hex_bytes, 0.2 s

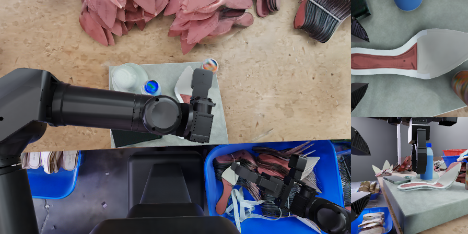R 222 640 -152, -90 13 42, 12 99 -5, 59. L 71 660 5, 0 100 0, 98 0 -18, 64. Camera 767, 5 100 2, 100 -5 0

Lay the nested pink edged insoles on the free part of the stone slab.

8008008008008008005D974482B65280080080051D
